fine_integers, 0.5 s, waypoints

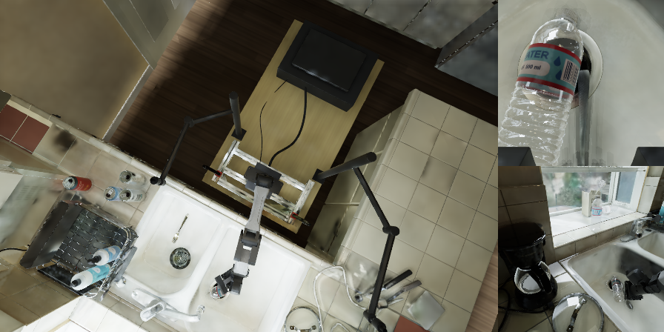R 532 103 -237, 52 -16 -84, -51 -84 -16, 28. Camera 136 -12 1233, -13 -7 -99, -46 89 0
53156,10271,-23684,28803,-8778,8923,2809

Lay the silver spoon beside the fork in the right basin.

53866,9682,-23995,28727,-8908,9061,2913
